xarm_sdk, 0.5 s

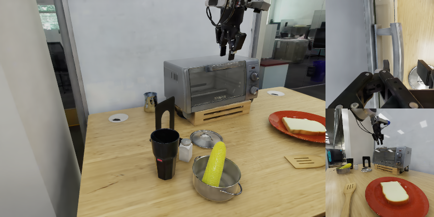R 679 -165 288, 11 -20 -97, -91 37 -18, 47. Camera 308 528 407, 66 -63 -41, -70 -72 -3
arm.set_servo_cartesian([678.7, -165.4, 287.6, -169.6, -8.0, -113.9])
arm.set_gripper_position(453)

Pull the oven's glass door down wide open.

arm.set_servo_cartesian([683.2, -163.3, 282.2, -170.1, -7.7, -113.0])
arm.set_gripper_position(448)
